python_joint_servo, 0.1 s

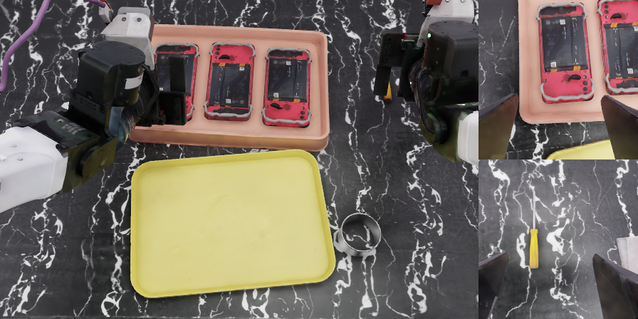R joints 7 98 51 18 14 2, 462 -291 90, 86 -15 -48, -11 -99 10, 86. L joints -29 91 51 6 -19 -15, 402 134 109, 85 -10 -52, -10 -99 4, 90. Camera -6 -7 710, 44 0 -90, 1 -100 0
right.servo_j([0.115, 1.715, 0.892, 0.307, 0.248, 0.028])
right.gripper.move(0.086)
left.servo_j([-0.511, 1.593, 0.899, 0.113, -0.327, -0.257])
left.gripper.move(0.090)

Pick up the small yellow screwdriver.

right.servo_j([0.108, 1.830, 1.031, 0.238, 0.183, 0.073])
right.gripper.move(0.074)
left.servo_j([-0.582, 1.715, 1.079, 0.028, -0.422, -0.324])
